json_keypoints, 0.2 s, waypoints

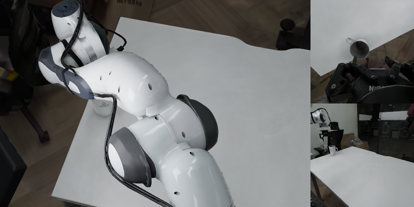R 618 459 199, 6 -4 -100, -82 57 -7, 88. Camera -155 126 1322, 54 9 -84, 16 -99 0
{"arm": {"points": [610.4, 464.0, 318.8, 661.8, 428.7, 203.0, 573.6, 489.9, 195.2]}}

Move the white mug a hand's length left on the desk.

{"done": true}
